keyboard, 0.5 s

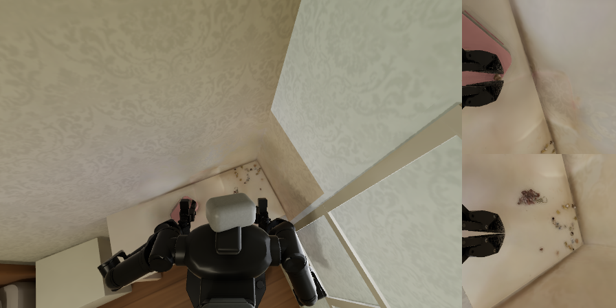R 189 1350 372, -3 79 61, 100 0 6, 0. L -212 1350 407, 0 64 77, 100 0 0, 10. Camera 1430, 2 88 48, 100 -2 0

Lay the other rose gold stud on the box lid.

L> a13 f8 s9 x8
